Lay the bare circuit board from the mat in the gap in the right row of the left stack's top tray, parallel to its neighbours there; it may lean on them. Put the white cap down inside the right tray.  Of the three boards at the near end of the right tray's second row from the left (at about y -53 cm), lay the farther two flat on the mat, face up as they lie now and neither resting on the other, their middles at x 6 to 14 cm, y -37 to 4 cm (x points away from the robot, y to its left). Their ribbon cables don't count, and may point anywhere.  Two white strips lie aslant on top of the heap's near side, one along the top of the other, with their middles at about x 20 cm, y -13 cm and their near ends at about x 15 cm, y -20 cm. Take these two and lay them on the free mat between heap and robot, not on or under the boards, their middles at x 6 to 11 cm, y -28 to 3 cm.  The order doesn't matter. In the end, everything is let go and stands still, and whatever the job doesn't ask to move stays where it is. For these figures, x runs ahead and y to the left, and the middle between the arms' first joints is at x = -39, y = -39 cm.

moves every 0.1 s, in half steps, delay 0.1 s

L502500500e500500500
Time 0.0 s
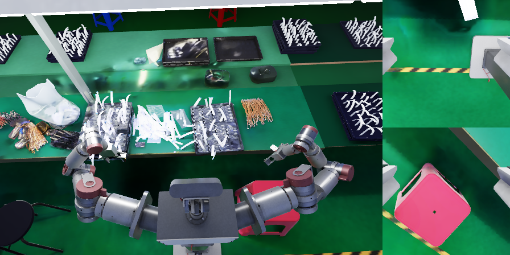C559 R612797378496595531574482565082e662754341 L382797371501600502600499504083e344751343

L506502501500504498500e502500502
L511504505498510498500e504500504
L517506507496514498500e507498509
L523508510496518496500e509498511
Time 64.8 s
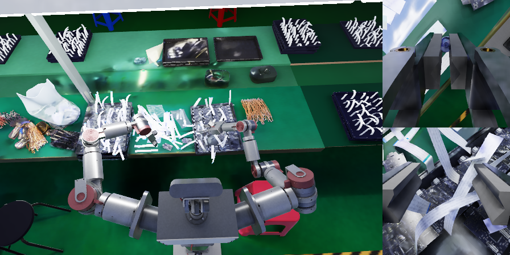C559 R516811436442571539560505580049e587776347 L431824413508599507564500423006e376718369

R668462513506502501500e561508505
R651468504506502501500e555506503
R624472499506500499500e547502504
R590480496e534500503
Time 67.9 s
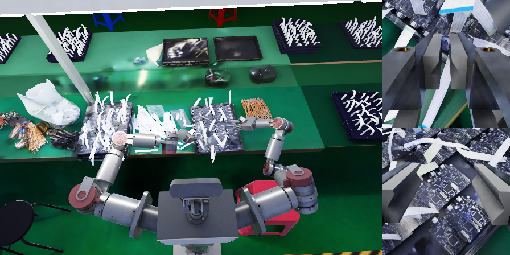C559 R558801438441568544560500580049e602777349 L504813422536583543569507428007e410727368

L631546500508510473494e567568462
L611538484508512479494e561558460
L575524481505508488493e541538470
L531510489e519516486
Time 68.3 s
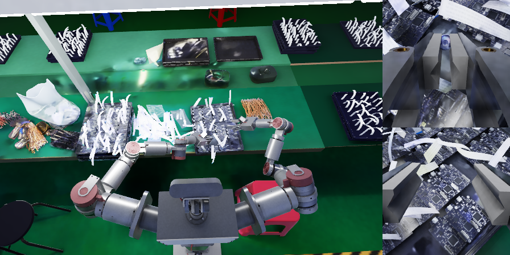C559 R558801438441568544560500580049e602777349 L527820422552572545565500424007e422739362

L506504495
hold
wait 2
L502510498
L502518498
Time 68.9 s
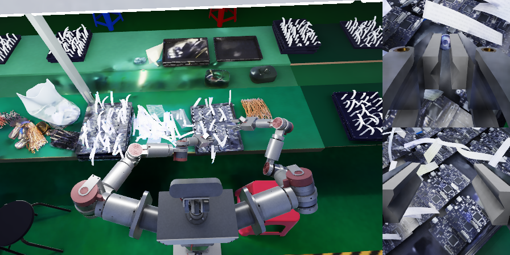C559 R558801438441568544560500580049e602777349 L530821421554572545564500423007e424741360

L502522496
L500524498
L502524498
L502524498
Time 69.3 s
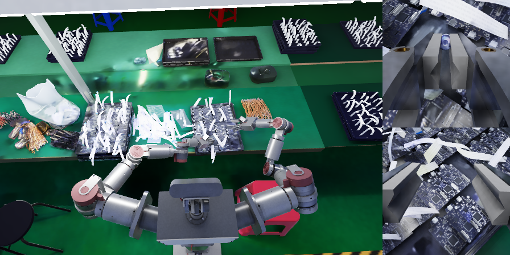C559 R558801438441568544560500580049e602777349 L530826421554572545564500424007e425743359

L502524496
L500524498
L500520498
L502514498
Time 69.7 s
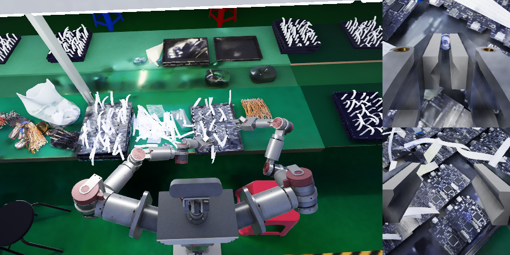C559 R558801438441568544560500580049e602777349 L530830422554572545564500423007e427746357

L502508498500502500514
L500502498500502500512
L498500500500500500509
hold
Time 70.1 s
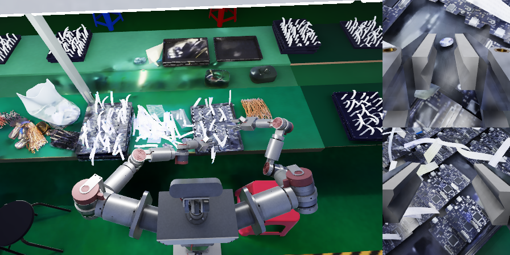C559 R558801438441568544560500580049e602777349 L531831421554572544564500423017e427747356

hold
hold
L500490500
L500480500
